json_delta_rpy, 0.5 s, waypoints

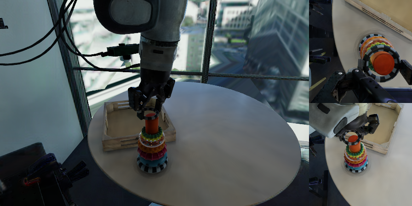R 470 -73 212, -3 20 -98, 100 5 -3, 61. Camera 204 -437 487, 54 69 -48, 78 -63 -1

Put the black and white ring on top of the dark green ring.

{"arm": {"position": {"x": 7.5, "y": -3.4, "z": -30.0}, "rotation": {"roll": -0.5, "pitch": -0.7, "yaw": 0.0}, "grip": 0.24}}
